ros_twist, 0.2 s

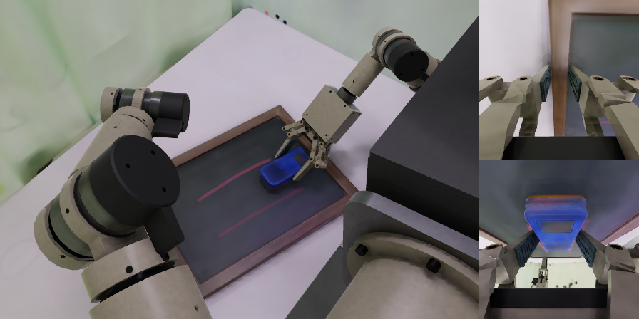R 309 -95 40, 20 61 -76, -95 31 0, 55. L 472 161 27, 0 0 -100, -31 -95 0, 25. Camera 43 396 861, 36 -44 -82, -78 -63 0

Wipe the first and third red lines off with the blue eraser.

right_twist: {linear: {x: 0.001, y: 0.003, z: 0.002}, angular: {x: 0.00, y: -0.02, z: -0.01}}
right_gripper: {position: 0.050}
left_twist: {linear: {x: 0.000, y: 0.000, z: 0.000}, angular: {x: 0.00, y: 0.00, z: 0.00}}
left_gripper: {position: 0.000}
